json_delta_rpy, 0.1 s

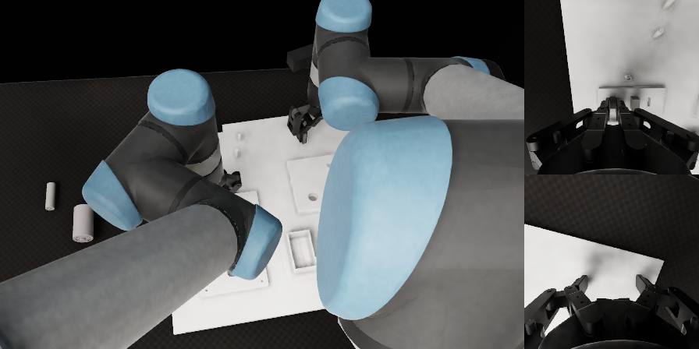R 681 -129 15, 0 0 -100, 40 -92 0, 78. L 514 85 37, 0 0 -100, 15 -99 0, 9. Camera 153 -8 760, 50 0 -87, -1 -100 0

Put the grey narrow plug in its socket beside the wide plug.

{"left": {"grip": 0.39}}
